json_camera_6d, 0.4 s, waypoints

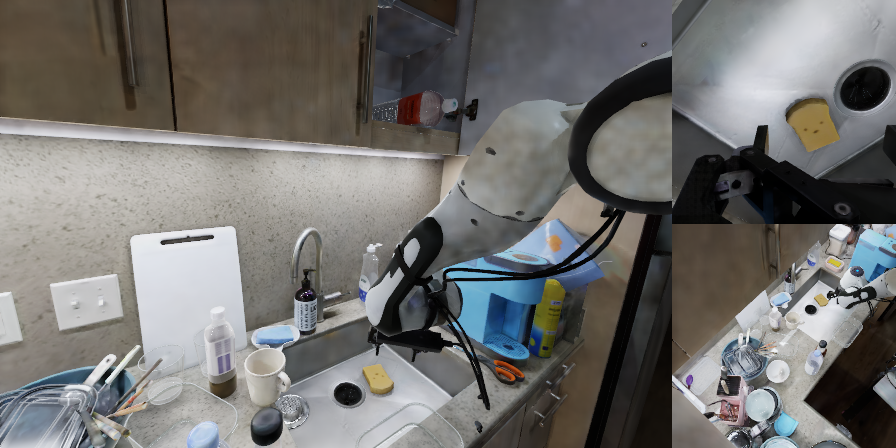R 156 351 718, -3 90 44, -98 -11 15, 88. Camera 540, 3 -98 -21
{"arm": {"position": [0.156, 0.351, 0.718], "rotation": [-0.179, 0.423, -0.888, -0.983, -0.106, 0.148], "gripper": 0.088}}

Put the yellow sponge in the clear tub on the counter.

{"arm": {"position": [0.133, 0.406, 0.882], "rotation": [0.251, 0.521, -0.816, -0.960, 0.024, -0.280], "gripper": 0.088}}
